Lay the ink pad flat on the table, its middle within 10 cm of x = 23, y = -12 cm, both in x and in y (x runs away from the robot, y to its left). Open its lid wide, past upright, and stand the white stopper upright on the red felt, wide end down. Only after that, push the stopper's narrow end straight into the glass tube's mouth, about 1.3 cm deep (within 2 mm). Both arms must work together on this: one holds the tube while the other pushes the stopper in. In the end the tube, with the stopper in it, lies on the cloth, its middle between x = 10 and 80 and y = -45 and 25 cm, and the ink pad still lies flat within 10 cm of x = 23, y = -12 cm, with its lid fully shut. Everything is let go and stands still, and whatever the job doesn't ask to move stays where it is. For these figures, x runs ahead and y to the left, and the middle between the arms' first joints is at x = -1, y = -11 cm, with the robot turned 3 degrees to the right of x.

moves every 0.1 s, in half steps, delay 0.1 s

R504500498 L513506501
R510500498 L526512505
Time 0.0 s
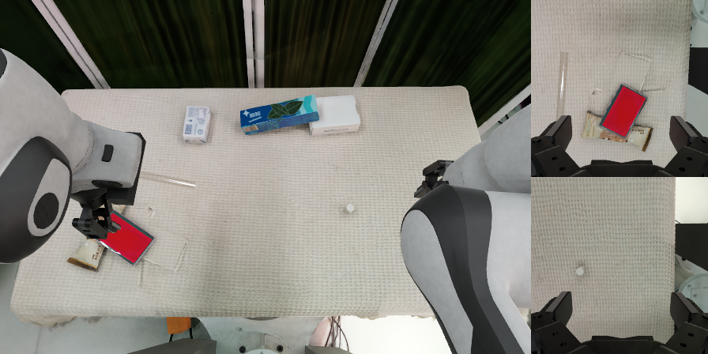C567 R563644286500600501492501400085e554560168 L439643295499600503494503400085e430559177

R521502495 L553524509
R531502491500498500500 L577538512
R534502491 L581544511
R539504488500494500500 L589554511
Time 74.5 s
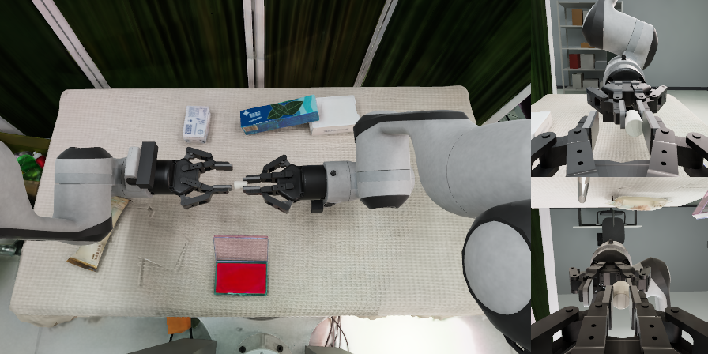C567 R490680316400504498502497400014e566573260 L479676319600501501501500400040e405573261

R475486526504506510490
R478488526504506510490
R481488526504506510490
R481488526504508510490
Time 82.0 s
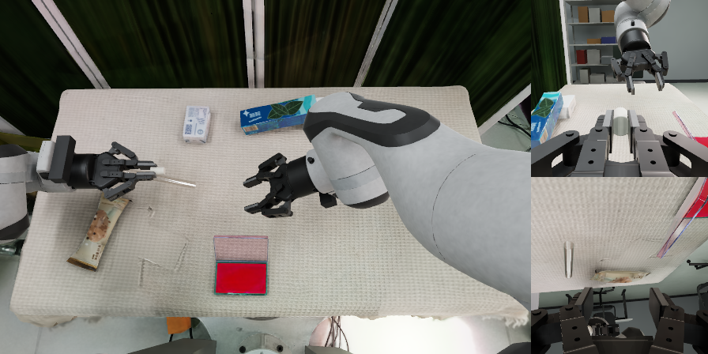C567 R490682310420558488506488401050e553558238 L437674323600503504504502400013e393576256

R501510465496500455500 L421516510494504494490
R502514460495498448500 L411516509494506494490
R496512458495498445500 L401516511494506494490
R493510458495498445500 L400516512494506494490
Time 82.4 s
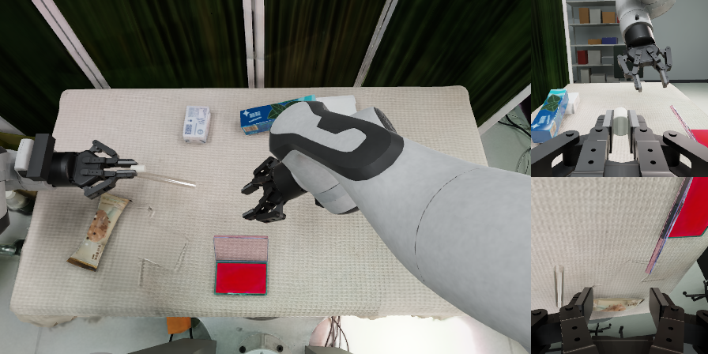C567 R489683306435574483506484402050e550556233 L426674324600503504504502400013e389579256

R493510461496500444500 L403518512494504494490
R495510462496500444500 L407520511494506494490
R495510462497500445500 L410520511494506494490
R494510466497498448500 L415520510494506494490
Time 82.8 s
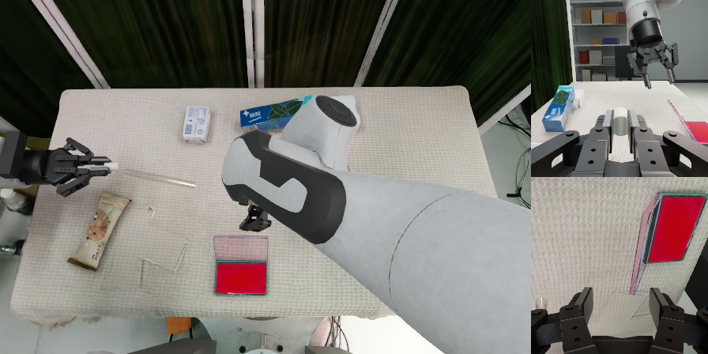C567 R488684299464591478504477403050e547555228 L411674325600503504504502400013e384584256

R489508471496498449500 L418522510496506496490
R487514473495498453500 L425522509496506496490
R484522476493498458500 L432522507496506496490
R483524486495500473500 L453520505494506494490
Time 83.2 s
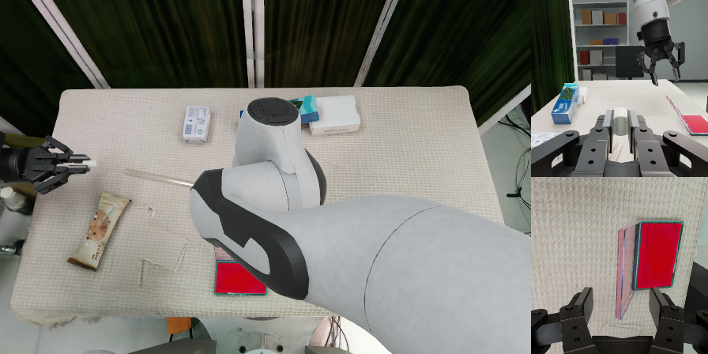C567 R488684295490597477500476403050e545555228 L400674327600503505504502400013e380588256

R481536493494502483500 L469520504494506494490
R483544498494502492500 L480520500496506496490
R486546500494502494500 L486520500496506496490
R483544500496502496500 L487520499494506497490
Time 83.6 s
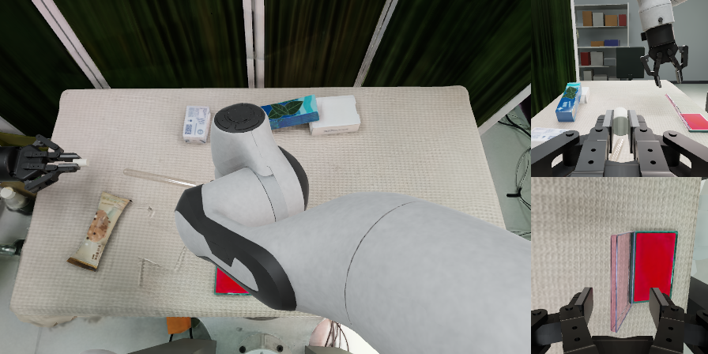C567 R488687293498597476498476403050e544556230 L397674327600502505505502400013e378591256

R482536502 L487518496494506497490
R480534503 L487518496494506497490
R479532505 L486518497496506496490
R480534506 L484518496496506496490
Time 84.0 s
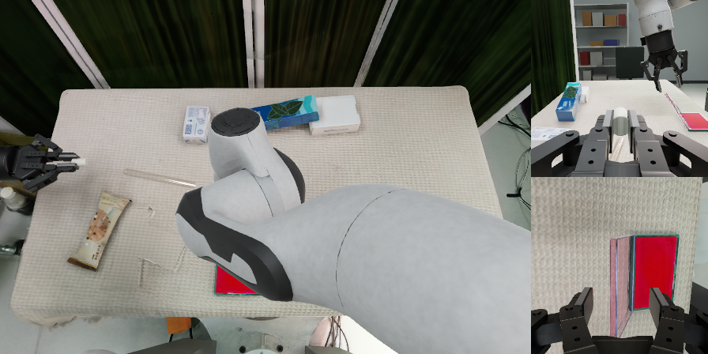C567 R488691293500597474498474403050e543557233 L396674328600502504504502400013e378591257

R482534505 L486520497496506496490
R482530505 L487520496494506497490
R483524506 L490520496494506497490
R483520506 L490518496494506497490
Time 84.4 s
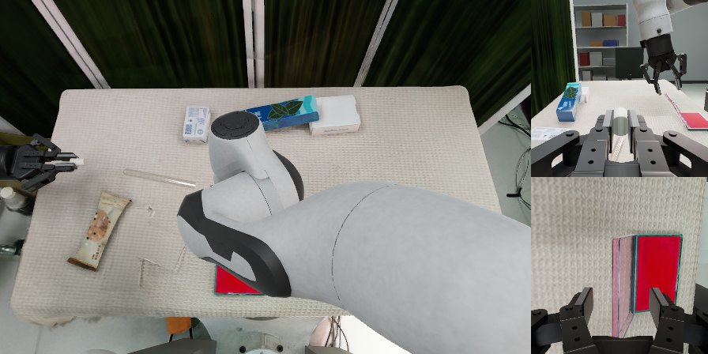C567 R488693293500597474498474403050e543558234 L395674328600502504504502400013e377592257

R483516506 L493518496494504497490
R483516506 L493518496494504497490
R483516506 L493518499496504496490
R485516505 L494514500
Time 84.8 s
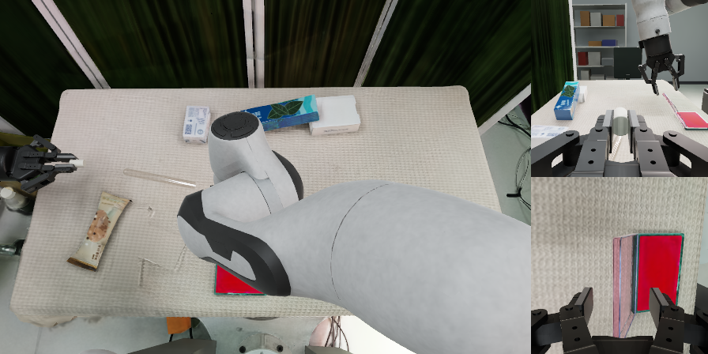C567 R487694293499597475498475403050e543559235 L395675327600501503503501400013e376594257

R487512502 L496508502
R492506500
R496500499
R500496500 L503494500
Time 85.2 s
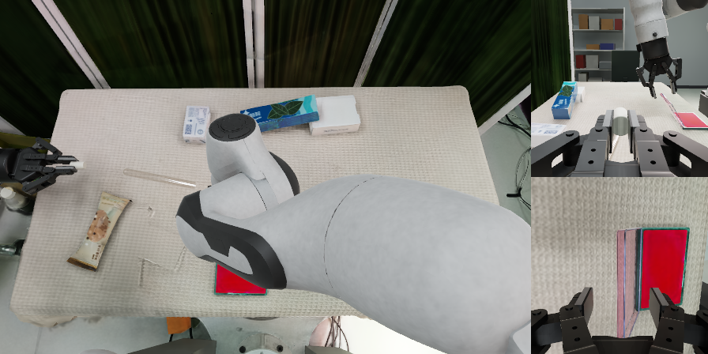C567 R485696293499597474497474403050e542560237 L394677327600499502502500400013e375597258

R503494500 L504494498
R503496500 L504496498
R504496498 L506496497
R504496498 L506496497
R506496500 L506496497
R506496500 L504496498
R506496500 L506496497
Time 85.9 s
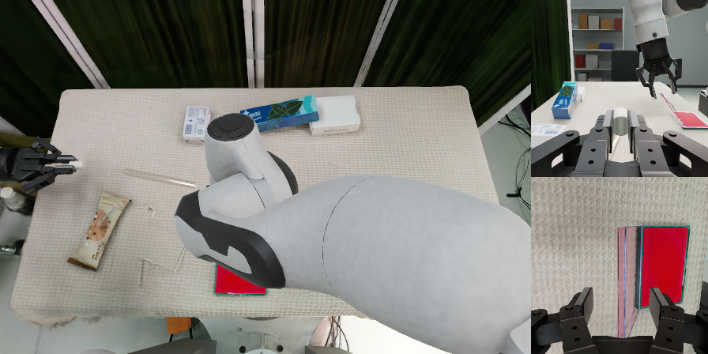C567 R485695293499597474497474403050e542560238 L394677327600500502502500400013e375596258

R504496498 L506498497
R503496497 L506500497
R503496497 L503502497
R503496497
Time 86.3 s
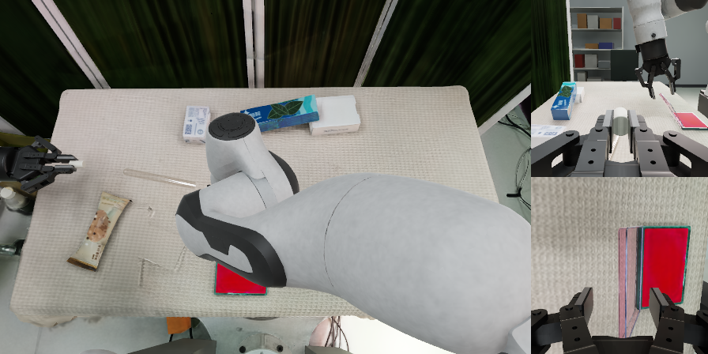C567 R485695294499597474497474403050e542560238 L394676327600500501501500400013e376596258

R503496497
R503498497
R504498496
R504500496
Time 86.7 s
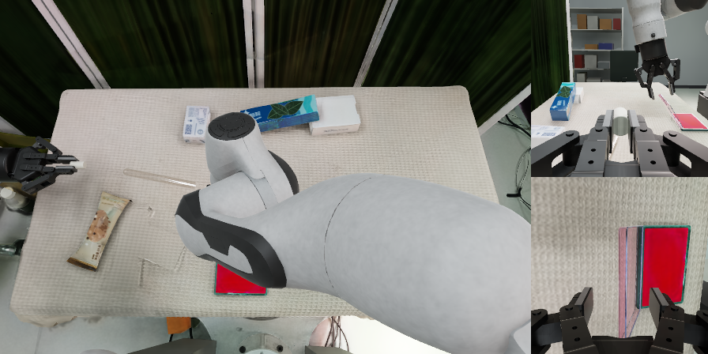C567 R485695294498597474497474403050e542560238 L395676327600500501501500400013e376596258

R504500496
R504500496
R503510494
R503520491
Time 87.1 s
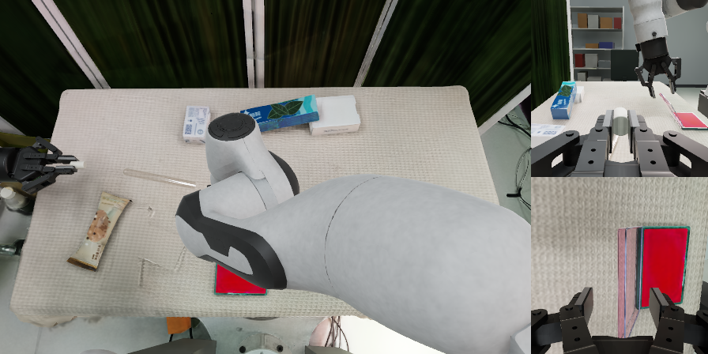C567 R486695294499597474497474403050e542559237 L394677327600500501501500400013e376596258

R500536483
R497550477
R494548472503500500493
R489542468503500500493
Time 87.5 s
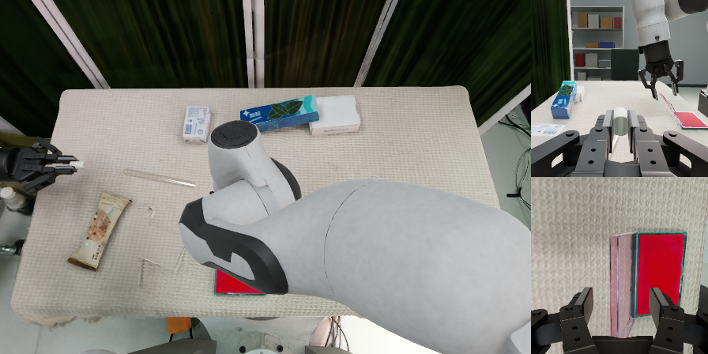C567 R487699290500597474497474403049e542559237 L394677327600500501501500400013e376596258

R485528475506500500479
R484514482509500503486
R486504489511500503472
R488496489514502503486
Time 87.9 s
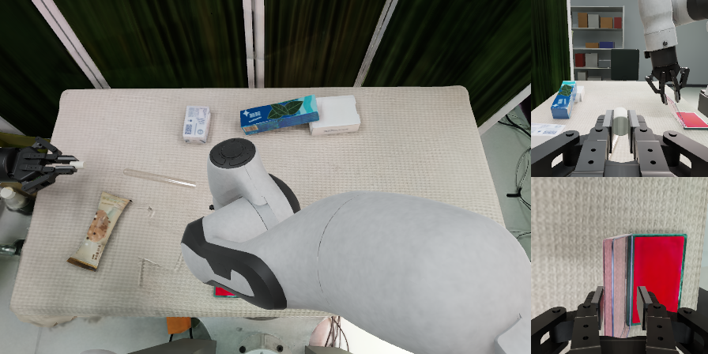C567 R487701286500597476498476403029e542559236 L394677327600500501501500400013e376596258

R491492486523502499480
R493490482531502499493
R494492475541500500494
R496492469547500500500
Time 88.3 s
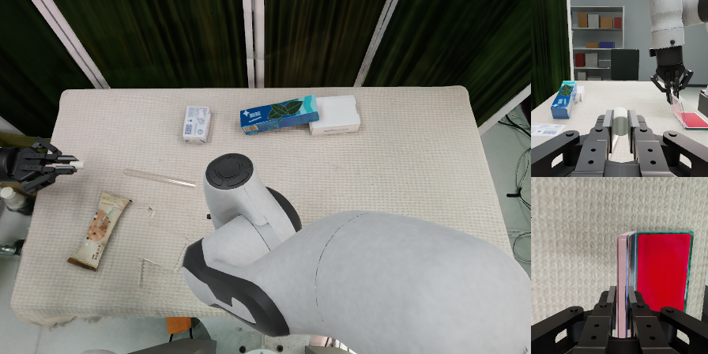C567 R486701285500599486498486401008e541558232 L394677327600500501501500400013e376596258

R496496466552502500500
R496500463554502502500
R496502466545502505500
R498504470536502506500
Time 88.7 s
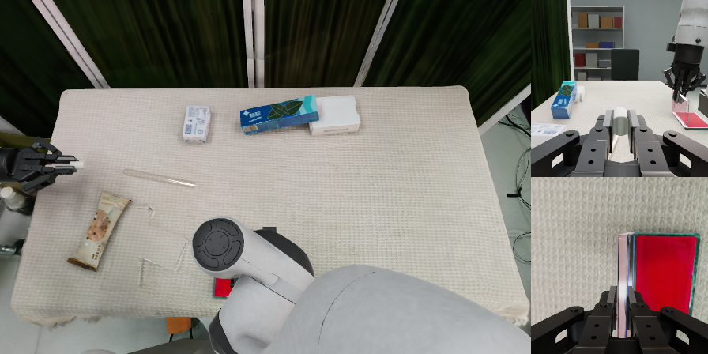C567 R486700281503599513499513401008e542555224 L394677327600500502502500400013e376596258

R497500480516502507513
R494496489497502506513
R490490493482500505528
R489488495472500506517
